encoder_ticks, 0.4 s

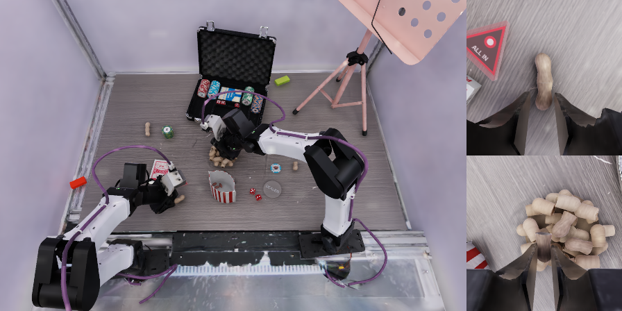R joints 39 109 70 -11 -12 -14, 340 9 64, 35 56 -75, 84 -54 -1, 16. L joints -11 64 23 -22 32 46, 194 196 33, 27 -60 -76, -91 -42 2, 28. Camera -154 18 955, 47 -4 -88, -10 -99 0
2490,3284,2842,1921,1912,1890,16,1923,2782,2309,1801,2415,2568,28

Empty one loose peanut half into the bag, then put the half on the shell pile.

2490,3284,2843,1921,1912,1890,13,1928,2784,2288,1827,2414,2567,27
